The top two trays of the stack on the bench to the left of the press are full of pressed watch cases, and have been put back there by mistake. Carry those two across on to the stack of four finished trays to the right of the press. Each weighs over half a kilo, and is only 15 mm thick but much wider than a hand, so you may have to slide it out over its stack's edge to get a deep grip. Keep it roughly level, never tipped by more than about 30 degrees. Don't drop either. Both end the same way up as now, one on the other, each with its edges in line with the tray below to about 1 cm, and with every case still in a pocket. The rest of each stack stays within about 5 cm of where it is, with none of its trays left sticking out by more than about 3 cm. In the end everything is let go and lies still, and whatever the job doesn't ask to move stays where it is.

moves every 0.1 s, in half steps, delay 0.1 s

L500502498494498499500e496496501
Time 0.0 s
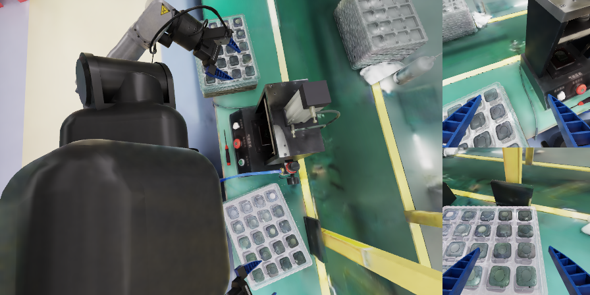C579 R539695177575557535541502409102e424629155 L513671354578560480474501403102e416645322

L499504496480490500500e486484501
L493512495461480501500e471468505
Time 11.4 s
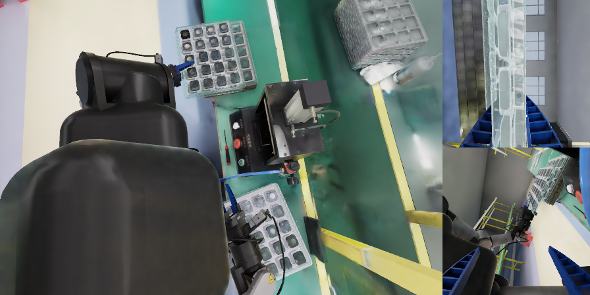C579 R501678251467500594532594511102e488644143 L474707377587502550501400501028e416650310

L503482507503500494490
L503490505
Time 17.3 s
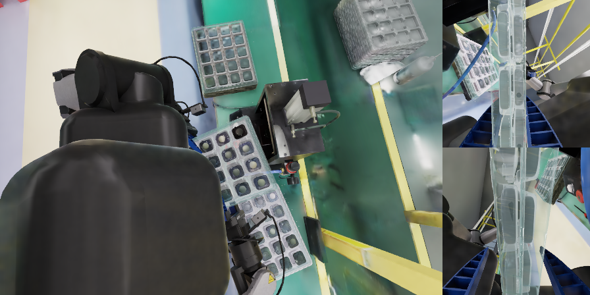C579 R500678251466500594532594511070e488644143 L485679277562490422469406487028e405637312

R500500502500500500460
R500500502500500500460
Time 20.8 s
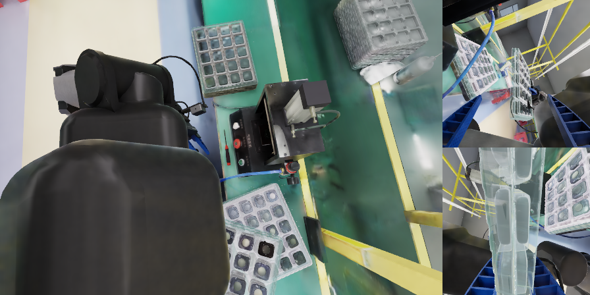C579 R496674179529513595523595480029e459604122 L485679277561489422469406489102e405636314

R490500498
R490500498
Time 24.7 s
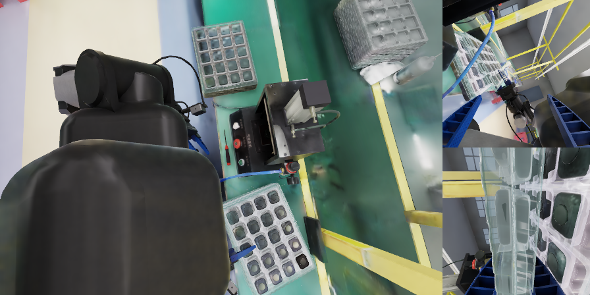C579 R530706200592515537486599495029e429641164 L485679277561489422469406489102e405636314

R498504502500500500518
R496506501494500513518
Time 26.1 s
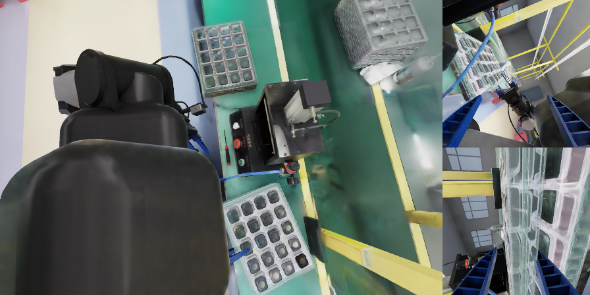C579 R523706198590527535475596491051e422632161 L485679277561489422469406489102e405636314

R477520490497500506495
R477520490497500506495
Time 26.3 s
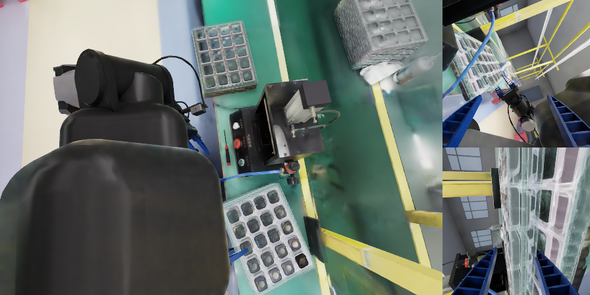C579 R522706197590527535475596490051e422632161 L485679277561489422469406489102e405636314

R477520490
R479518490
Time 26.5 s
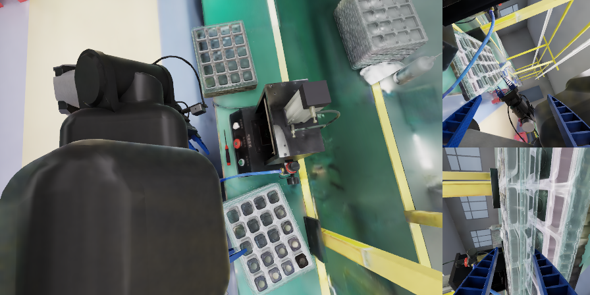C579 R521707197590527535474596490048e422632161 L485679277561489422469406489102e405636314

R479518490
R481518491
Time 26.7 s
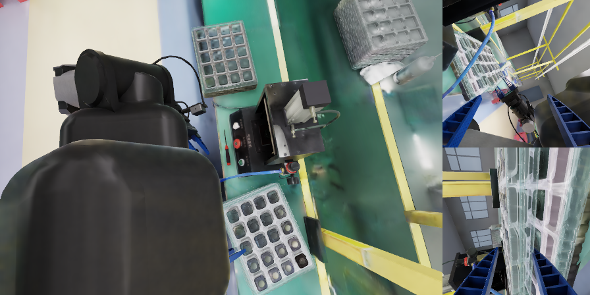C579 R520707196590527535474596491048e422631161 L485679277561489422469406489102e405636314

R481518491497500504500
R481516491
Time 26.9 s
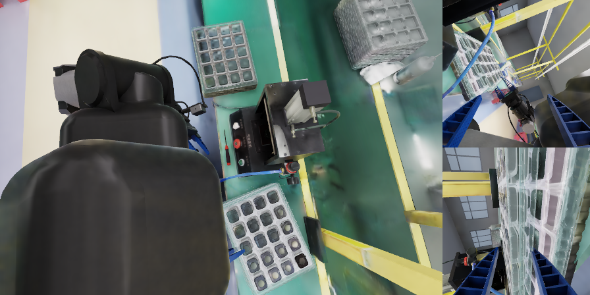C579 R519707196590527535474596491048e421631161 L485679277561489422469406489102e405636314

R479516490500500502500
R479516490
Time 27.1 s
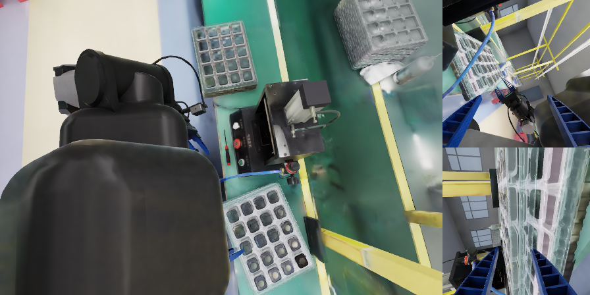C579 R518707196590527535475596491047e421631161 L485679277561489422469406489102e405636314

R481518491
R483516491498500502500
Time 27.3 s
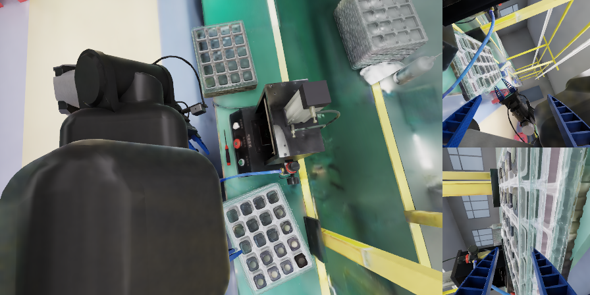C579 R517707195590526536476597491047e422631161 L485679277561489422469406489102e405636314

R481516491
R479520490
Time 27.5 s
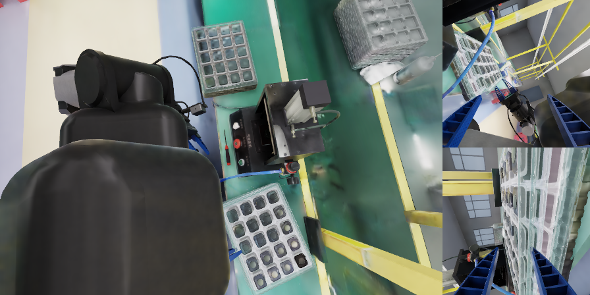C579 R516707195590524536477597492047e422632161 L485679277561489422469406489102e405636314

R483518491
R485520491
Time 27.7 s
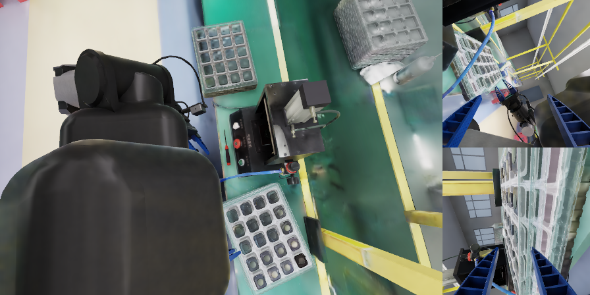C579 R516707195590524536478597492047e422632162 L485679277561489422469406489102e405636314

R487518492
R489518492
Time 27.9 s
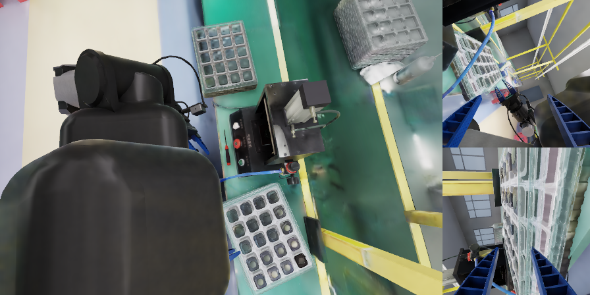C579 R516707195590524536478597491047e422631162 L485679277561489422469406489102e405636314

R489516494
R489518494
R491514494
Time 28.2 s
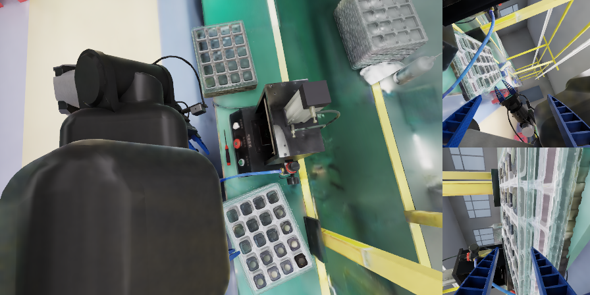C579 R515708195590525536477597491047e421631162 L485679277561489422469406489102e405636314

R494510497
R496506497
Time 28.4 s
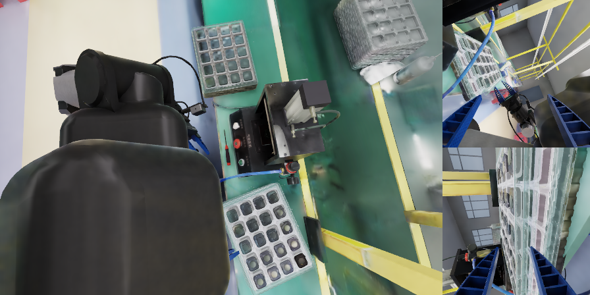C579 R515709194590526536476597491047e421631162 L485679277561489422469406489102e405636314

R498504500
hold
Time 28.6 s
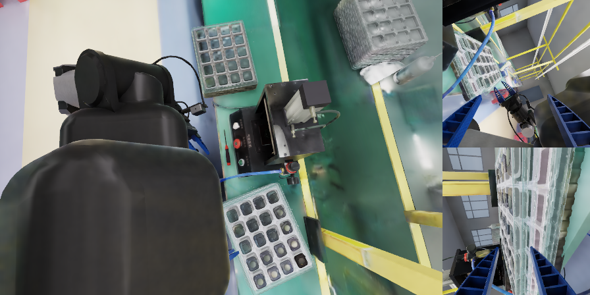C579 R514709194590526536476596490047e421631162 L485679277561489422469406489102e405636314

hold
hold
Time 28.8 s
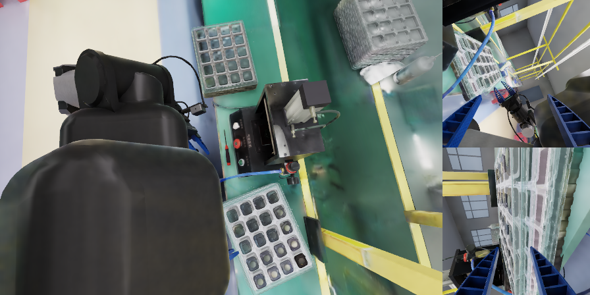C579 R514709194590527535475596490047e421631162 L485679277561489422469406489102e405636314

hold
R501498496
R501498494
R502488488
R503478484
